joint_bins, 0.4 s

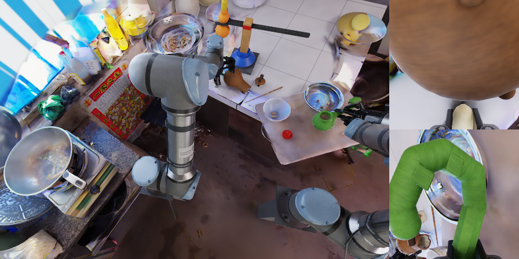R joints -117 -103 -134 -18 141 32, 431 -446 130, 49 62 -61, -56 -31 -77, 24. L joints -94 -121 -102 -47 90 66, 603 135 17, 2 0 -100, -94 -34 -1, 22. Camera -108 3 973, 38 19 -91, 21 -97 -11

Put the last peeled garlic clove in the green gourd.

128 128 128 128 128 128 1 126 157 130 107 113 129 0
